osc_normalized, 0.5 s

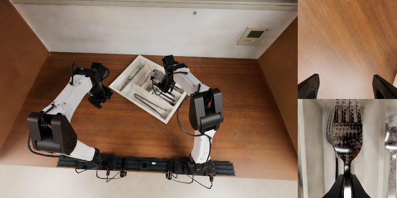R 427 -74 84, 19 25 -95, 85 -53 3, 8. L 287 232 134, 0 0 -100, 86 -52 0, 59. Camera -29 -22 819, 45 2 -89, 5 -100 0

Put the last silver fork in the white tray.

[-0.015, -0.007, -0.191, 0.004, 0.006, -0.002, 0.55, 0.000, 0.000, 0.000, 0.000, 0.000, 0.000, -0.27]
